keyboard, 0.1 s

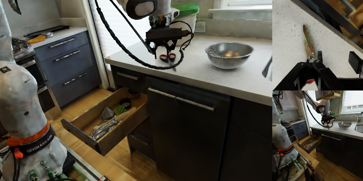R 77 320 817, 1 95 30, -100 -1 7, 53. Camera 399, -7 52 85, 99 14 0

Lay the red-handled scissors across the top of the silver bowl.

> d2 f2 w1 q1
